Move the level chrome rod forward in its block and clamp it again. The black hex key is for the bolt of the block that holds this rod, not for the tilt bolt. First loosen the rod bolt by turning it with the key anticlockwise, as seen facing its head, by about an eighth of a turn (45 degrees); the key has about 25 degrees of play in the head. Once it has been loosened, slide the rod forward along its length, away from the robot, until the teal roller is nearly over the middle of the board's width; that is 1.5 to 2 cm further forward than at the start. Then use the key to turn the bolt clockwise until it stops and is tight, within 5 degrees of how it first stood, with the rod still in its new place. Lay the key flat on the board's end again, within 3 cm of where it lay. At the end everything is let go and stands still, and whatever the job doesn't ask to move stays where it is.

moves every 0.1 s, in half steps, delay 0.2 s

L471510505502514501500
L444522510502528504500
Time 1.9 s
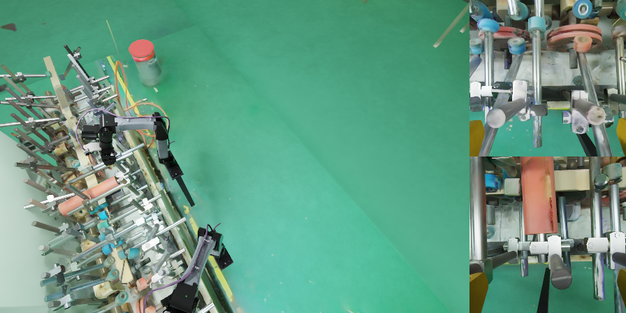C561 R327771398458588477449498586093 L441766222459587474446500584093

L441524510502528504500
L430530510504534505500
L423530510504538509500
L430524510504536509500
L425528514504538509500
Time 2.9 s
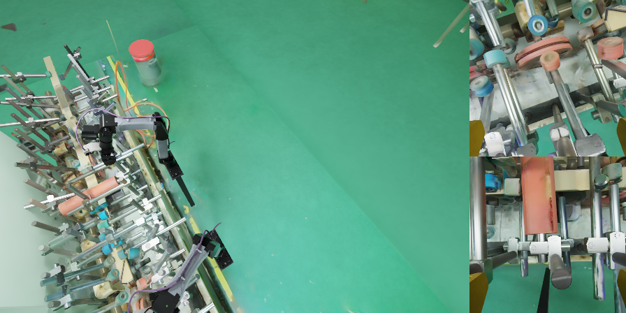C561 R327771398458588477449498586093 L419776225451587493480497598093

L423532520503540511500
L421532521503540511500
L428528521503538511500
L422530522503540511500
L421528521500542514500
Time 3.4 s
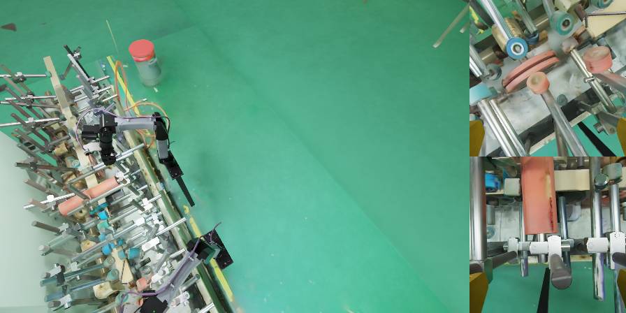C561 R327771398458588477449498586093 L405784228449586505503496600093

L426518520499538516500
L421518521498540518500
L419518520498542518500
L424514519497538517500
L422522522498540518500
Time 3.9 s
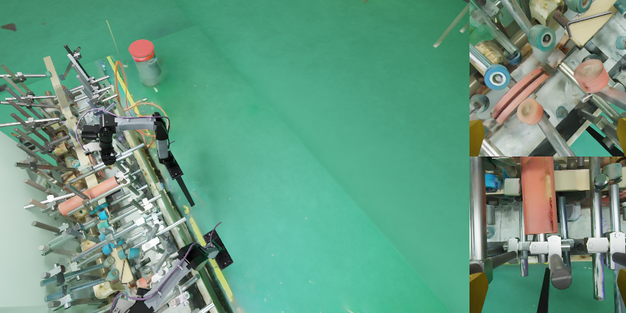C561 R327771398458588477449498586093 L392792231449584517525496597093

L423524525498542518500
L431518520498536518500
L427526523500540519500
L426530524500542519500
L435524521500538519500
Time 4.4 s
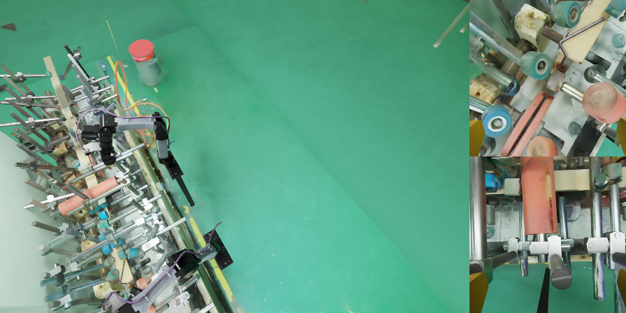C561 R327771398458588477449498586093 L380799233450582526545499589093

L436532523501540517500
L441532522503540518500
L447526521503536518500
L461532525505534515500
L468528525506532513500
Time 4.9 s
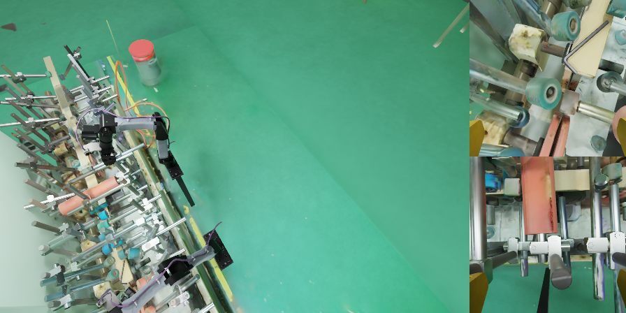C561 R327771398458588477449498586093 L368808234450579534563507577093

L470520521507528516500
L475518522509524513500
L482516524508522510500
L483512523508520510500
L487512525510518506500
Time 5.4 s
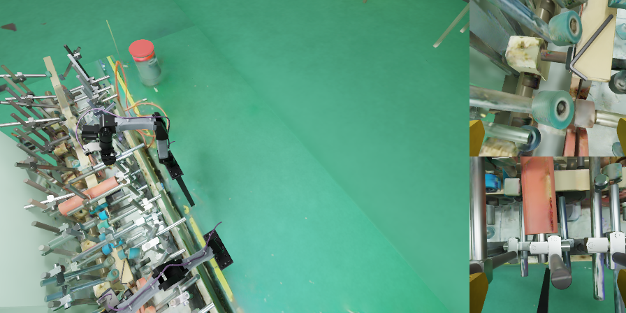C561 R327771398458588477449498586093 L362813234450577539573512568093

L490512524510516506500
L491514525511516505500
L496514526514514504500
L496510526513512501500
L500506526514508500500
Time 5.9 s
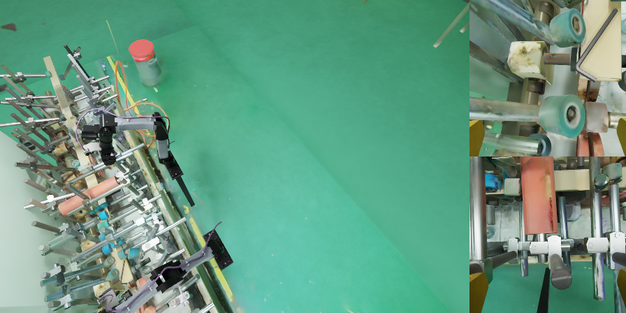C561 R327771398458588477449498586093 L360816234450576542577517562093

L503500525514506500500
L505498527515506498500
L505498527515506498500
L505498527515506498500
L506502525514504497500
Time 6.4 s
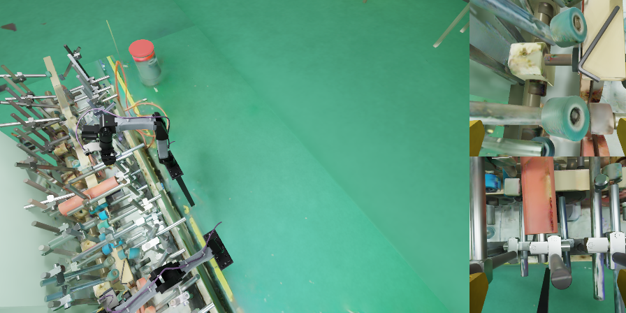C561 R327771398458588477449498586093 L359816234450575543578518560093

L504504519509504496500
L503502511506502499500
L502502504
hold
hold
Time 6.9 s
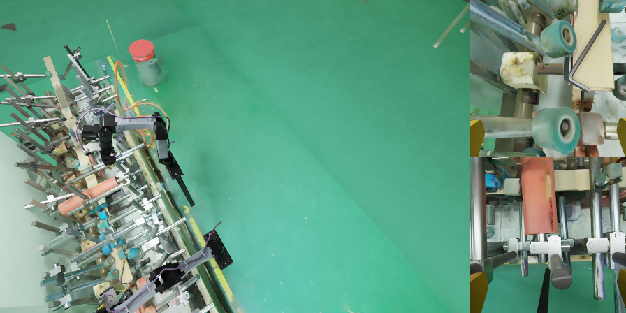C561 R327771398458588477449498586093 L360817237451573548579513559093

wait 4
L506506494505488492500
L508508491512476484500
L509510489516464479500
L507506485518458476500
L507498478517454477500
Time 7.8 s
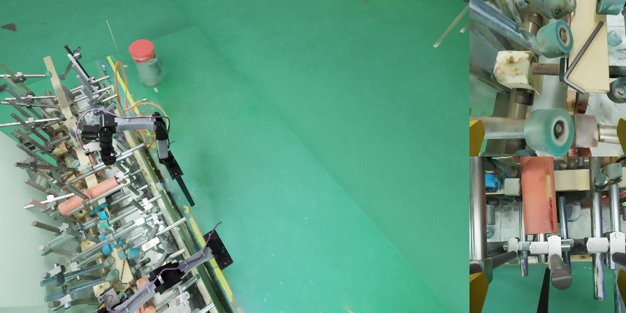C561 R327771398458588477449498586093 L361820238453573550576504564093

L502484471510452480500
L504484467510450480500
L506476464507448481500
L504466460503448483500
L505464458502448485500
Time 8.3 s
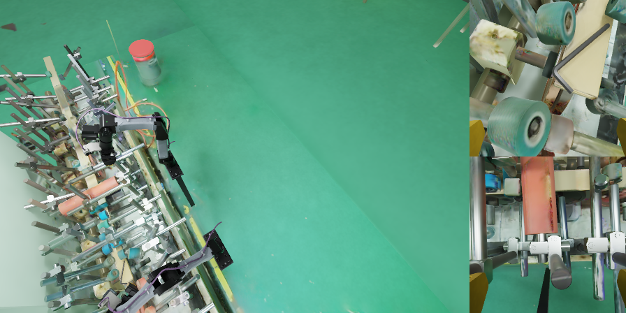C561 R327771398458588477449498586093 L364827239456574551557478579093

L502466459502448485500
L504470460503448483500
L504474460503446483500
L504474460503446483500
L504474460503446483500
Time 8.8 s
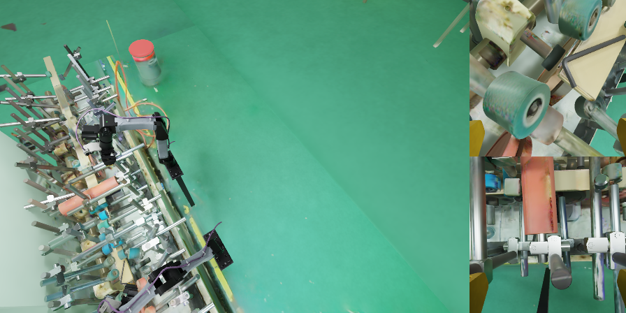C561 R327771398458588477449498586093 L366828237455576547529463588093

L502472459502446485500
L492478464495456492500
L484482469491466499500
L476482471487474506500
L475474472485482509500
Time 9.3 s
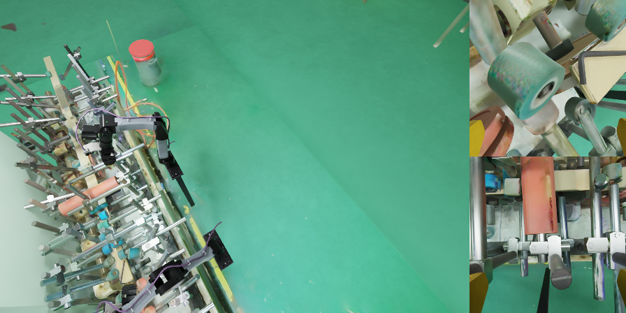C561 R327771398458588477449498586093 L369832237455578543501452588093

L474470474484486511500
L473466476484488511500
L473470479484488511500
L471472482482490510500
L473472483482490510500
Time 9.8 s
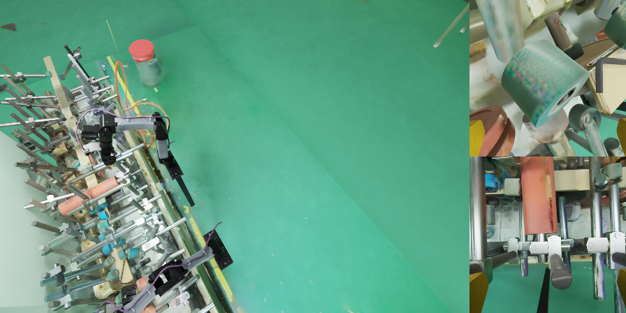C561 R327771398458588477449498586093 L368835236453578541494451587093

L472468480482492510500
L476464478484492511500
L479460477484492511500
L481460478484494511500
L482460479485494509500
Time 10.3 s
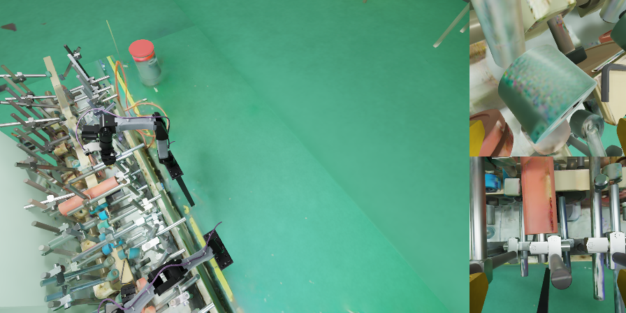C561 R327771398458588477449498586093 L366837237452579539492452587093

L482458479484494511500
L482458479484494511500
L484460480485496509500
L486472484489498507500
L491490492493500503500
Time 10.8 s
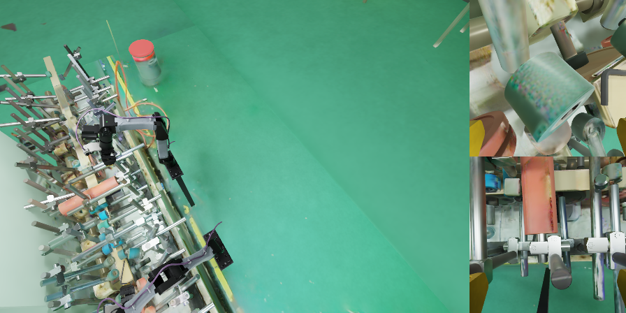C561 R327771398458588477449498586093 L365833235449579535492456589093

L496500495
L498500496
hold
hold
hold
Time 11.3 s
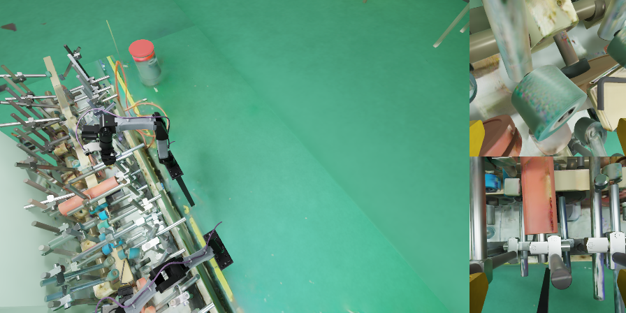C561 R327771398458588477449498586093 L364832234448579532492458590093

L493504500502498504500
L491510504504498505500
L490512505506496506500
L491518511507496507500
L492524516512496507500
L494524520513498506500
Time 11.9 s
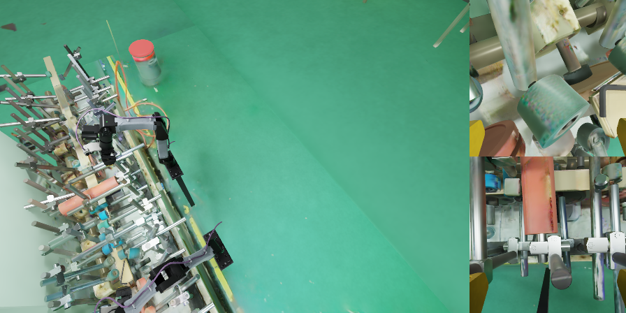C561 R327771398458588477449498586093 L362832233445578530492459591093

L491520518512498510500
L488520519512498510500
L492522521514498509500
L488518519511498509500
L488520519511498509500
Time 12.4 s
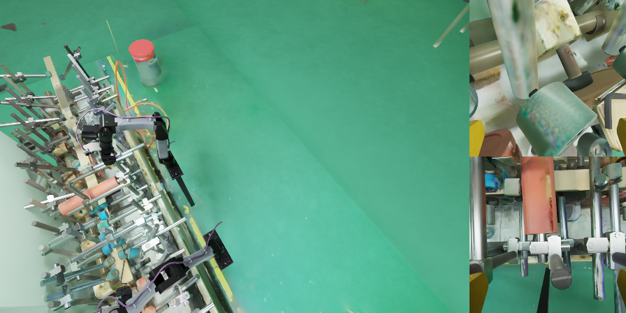C561 R327771398458588477449498586093 L360834233441575530491457590093

L490522520512498507500
L490522520512496507500
L490522520512494507500
L492524521511496505500
L490520520511494505500
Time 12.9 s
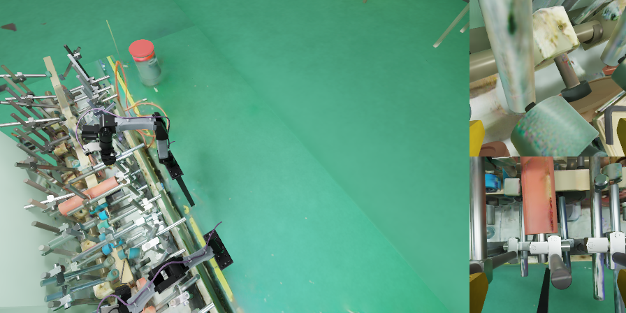C561 R327771398458588477449498586093 L358836234437571530490454588093

L488518516510494506500
L491522518511494505500
L492522516510492504500
L489522517510492504500
L492524516509492501500
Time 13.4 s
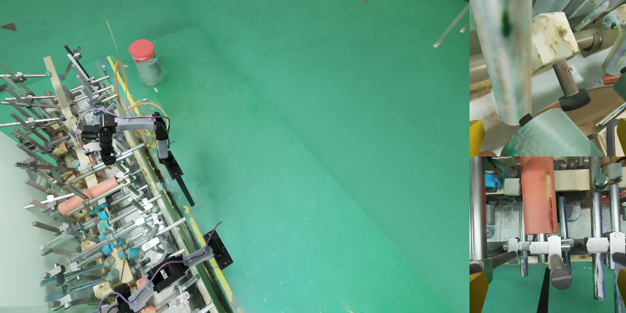C561 R327771398458588477449498586093 L355838236433569528487452587093

L495520511507494500500
L502520508506496499500
L507522507
L507522507
L509524508
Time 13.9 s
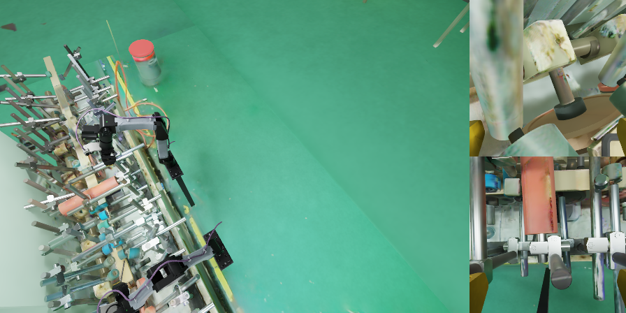C561 R327771398458588477449498586093 L353838237431567527485450585093

L507520507
L505514503
L502508501
L502506501
L502506501
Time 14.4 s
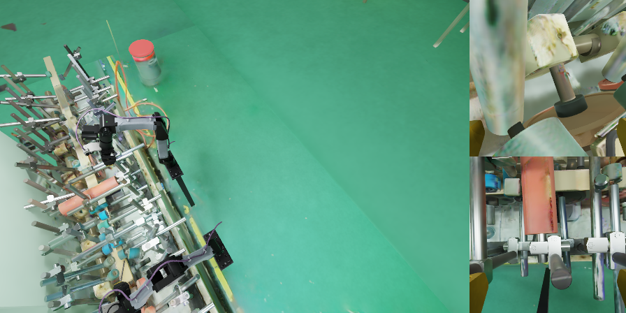C561 R327771398458588477449498586093 L354840238432568528484449585093

L502506501
L502506501
L502506501
L502506501
L502506501
L502506501
L502506501
L502506501
L502506501
L502506501
L502504501
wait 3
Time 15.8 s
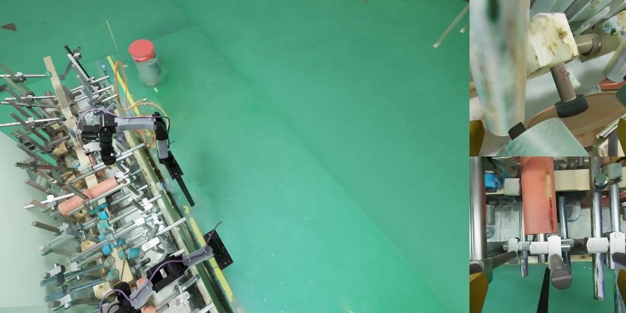C561 R327771398458588477449498586093 L354840238432568528484449585093

L499504502502498501500
L498508503502496501500
L496510502502494501500
L492508502502492501500
L487506501499492502500
L487506501497492501500
L490510501494492499500
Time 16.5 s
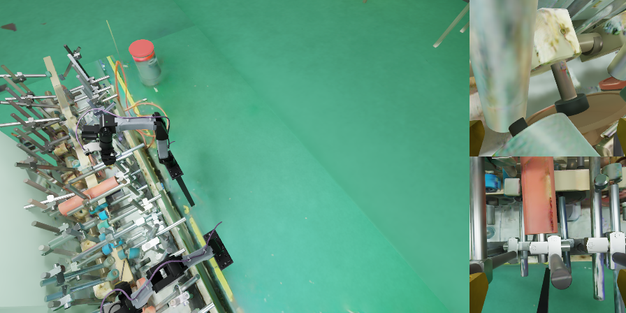C561 R327771398458588477449498586093 L355842238431567528482447583093

L491510499489494498500
L493508496489494498500
L493502493491496499500
L496502495494496499500
L498502496494496499500
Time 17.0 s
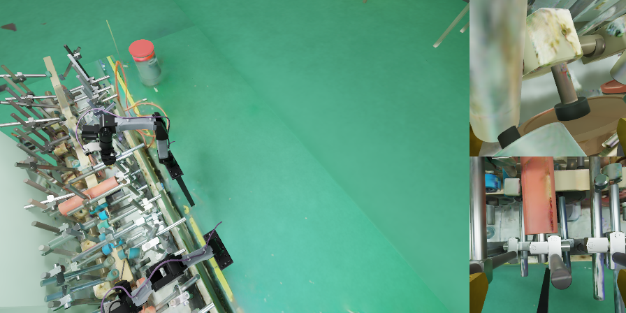C561 R327771398458588477449498586093 L354843239431568525480449583093

L498502496494496499500
L498500496
hold
L500500500500500500500
hold
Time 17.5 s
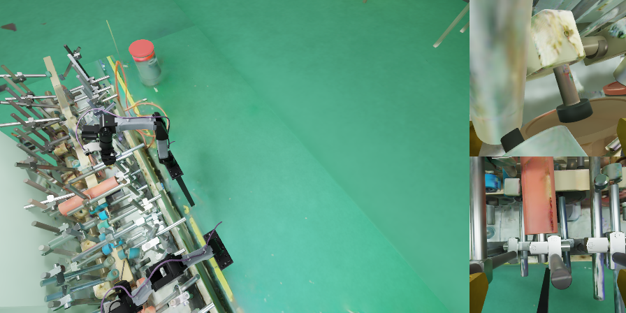C561 R327771398458588477449498586093 L354844239431568524479450584093

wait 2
L502500504
L506500506503502499500
L509502508505502496500
L511502512506502494500
L515502514508504491500
L518502516509504489500
L521502520510506488500
L522502521511508486500
L521500520510508488500
L519500519507508488500
L517500515505508492500
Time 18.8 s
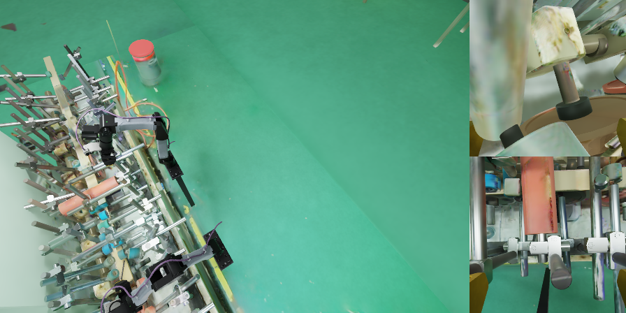C561 R327771398458588477449498586093 L354844240433569525478449583093

L515500514505506492500
L513500513505506492500
L513500513505506492500
L511500512504506493500
L510500511505504496500
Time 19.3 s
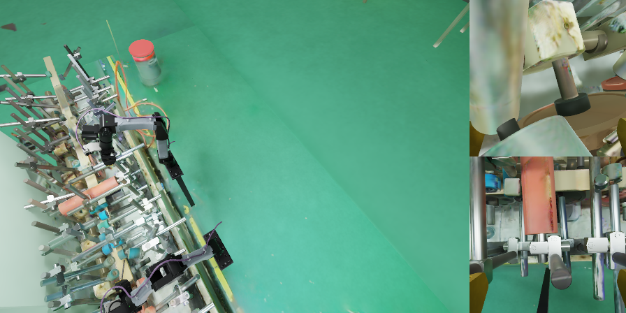C561 R327771398458588477449498586093 L355844240434571527478448583093

L507500507
L504500505
L503500502
hold
hold
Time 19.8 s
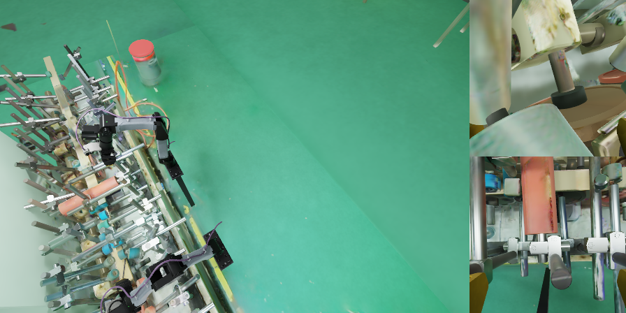C561 R327771398458588477449498586093 L356844242436571529479447582093

hold
L503500499499500497500
L506500499498502496500
L508500498499502494500
L508500498497502493500
L509500496498502492500
L510502495496500491500
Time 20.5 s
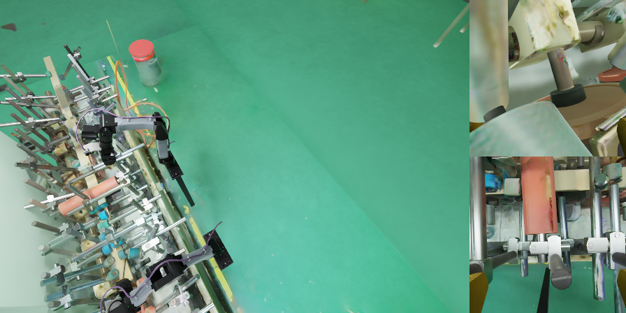C561 R327771398458588477449498586093 L356844242437572530479447582093

L511502493495500492500
L509502489495498492500
L507502488494498494500
L506502487494498494500
L503502488495498497500
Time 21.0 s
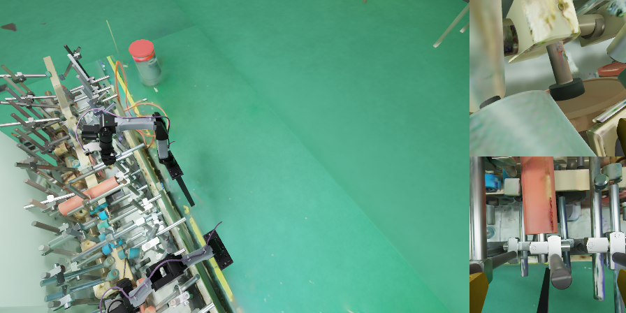C561 R327771398458588477449498586093 L358843243440574532478447582093

L503502488494498499500
L501502487494498499500
L500502488494498499500
L500502488494498499500
L499502490
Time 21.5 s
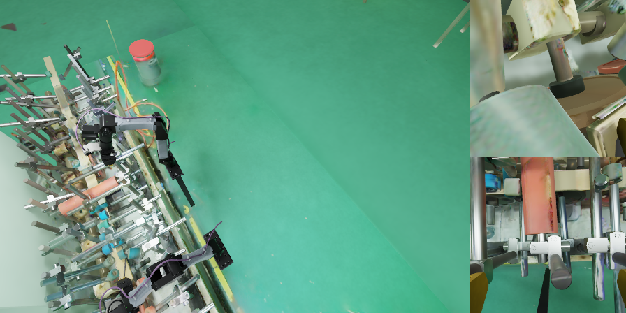C561 R327771398458588477449498586093 L358843243441574532478447582093

L498500492
L499502494
L499502494
L499502494
L499502494
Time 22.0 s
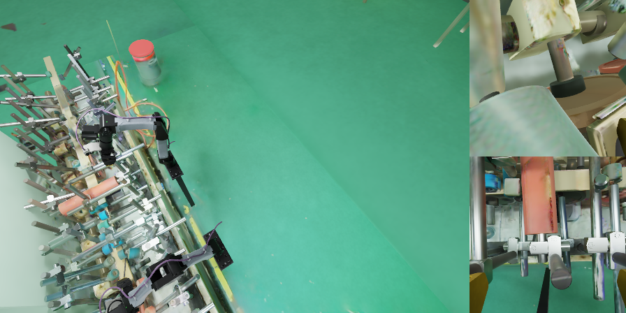C561 R327771398458588477449498586093 L358843243442575532478448582093

L499502494
L500502496
L499496497499500502500
L499492497501504503500
L499486502502506504500
L500482507506510506500
L501484513509512508500
L504484517511512509500
L505486522515514510500
L506488528517514511500
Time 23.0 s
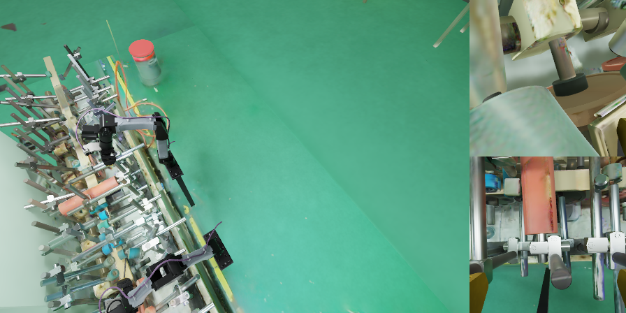C561 R327771398458588477449498586093 L359843242443576531480451585093

L509490531520514510500
L509490534520516513500
L509494534520514510500
L509496531519510507500
L509498531517508503500
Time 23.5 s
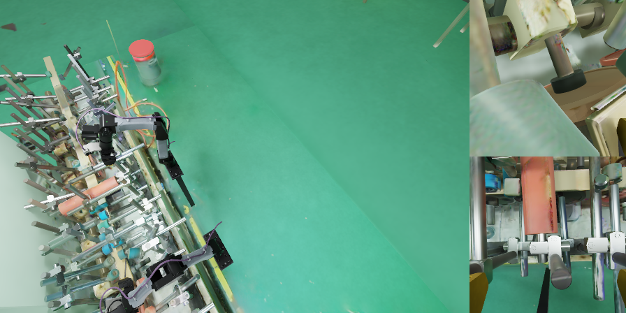C561 R327771398458588477449498586093 L359843243443575534486451586093

L510502530516508501500
L511504531513506499500
L511506531512506496500
L512506529512506496500
L513504525512504496500
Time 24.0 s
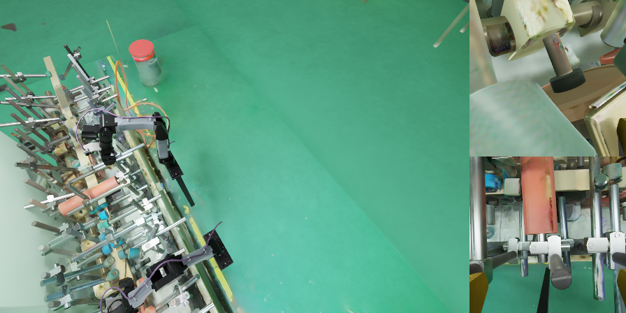C561 R327771398458588477449498586093 L359843243443575534487451586093

L513504525512504496500
L513504525512504496500
L513504525512504496500
L513504525512504496500
L511504524511504497500
L511504524511504497500
L504494512514502497500
L497484501517502499500
L496484500516502501500
L485486493510500506500
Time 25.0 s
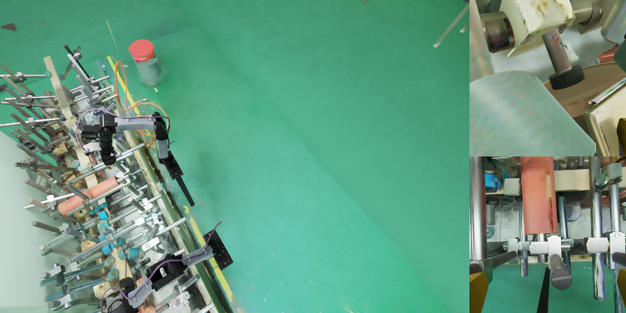C561 R327771398458588477449498586093 L361843244446576537485449585093

L483488494506500509500
L480488490505500510500
L479488489504500512500
L479488489503498514500
L480488487501498513500
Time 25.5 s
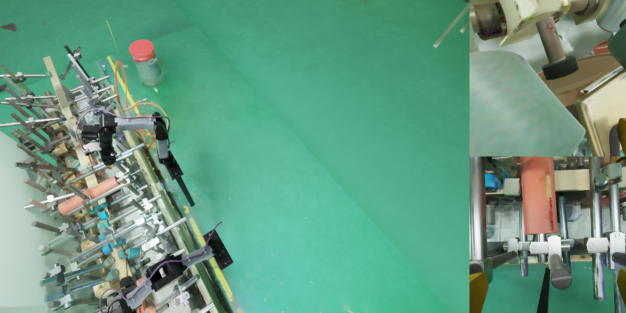C561 R327771398458588477449498586093 L362842245449576540485446583093

L482488487501498510500
L482490487499498509500
L486492489497498508500
L490494494497498505500
L493496496
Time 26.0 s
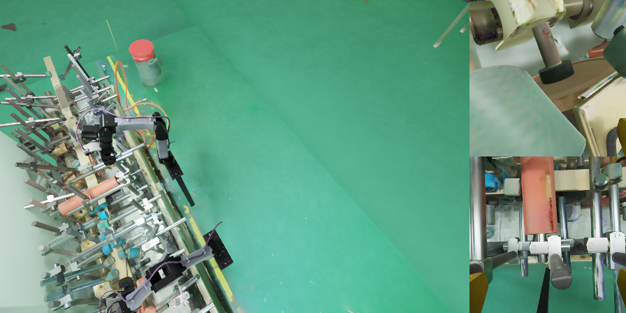C561 R327771398458588477449498586093 L360842245446573542486444581093

L497496498
hold
hold
hold
hold
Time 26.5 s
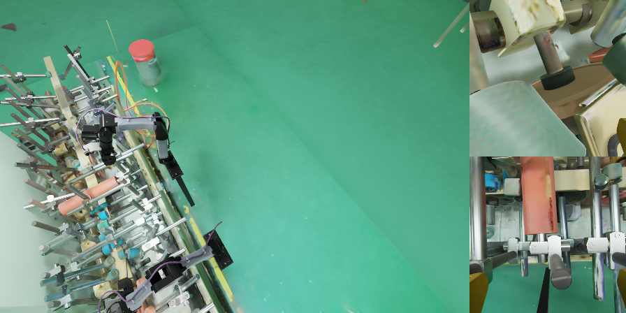C561 R327771398458588477449498586093 L359841244445573541487444582093

L504500505503500499500
L505502508506502501500
L506504513508502503500
L509506515511502502500
L510506518511504502500
L512508522510506499500
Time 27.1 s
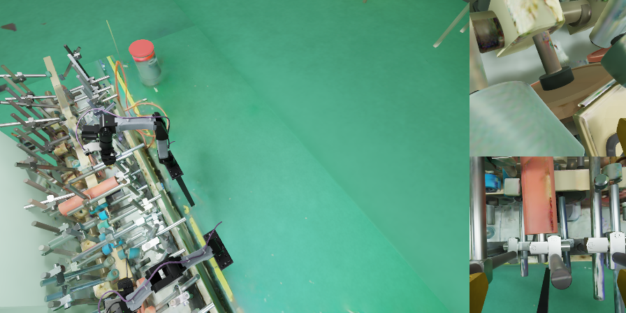C561 R327771398458588477449498586093 L359841244444572542488443581093

L515508526507508497500
L518508528504510493500
L518508528504510493500
L517508525504510493500
L517508522506508494500
L517508522506508494500
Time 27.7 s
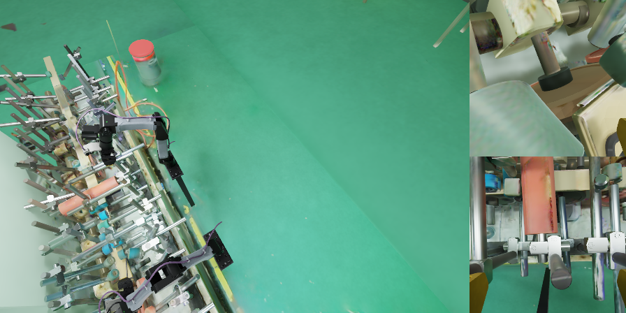C561 R327771398458588477449498586093 L359841244444571542488443581093

L517508522506508494500
L517508522506508494500
L515508521506506494500
L515506521506506494500
L513506520507504493500
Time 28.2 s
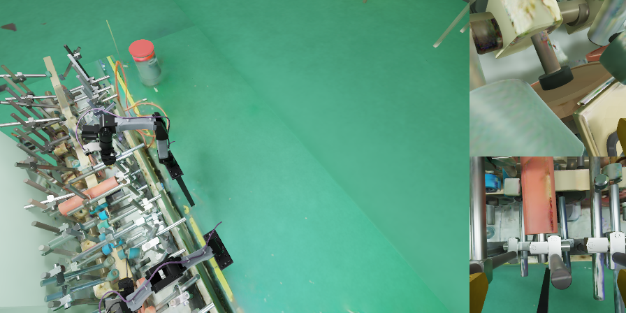C561 R327771398458588477449498586093 L360841244444571542490444582093

L513506520509502494500
L512504519509502494500
L512506519509502494500
L509504515508500495500
L506502509507500497500
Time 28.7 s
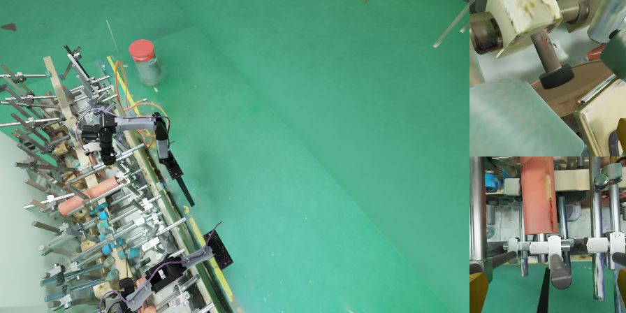C561 R327771398458588477449498586093 L360842244445572542491445583093

L502502504505498496500
L501500498504498498500
L499500494503496499500
L499500494504500500500
L500500493506502501500
L500500496508504503500
L498500496508506505500
L498502496507504504500
L496502495505502503500
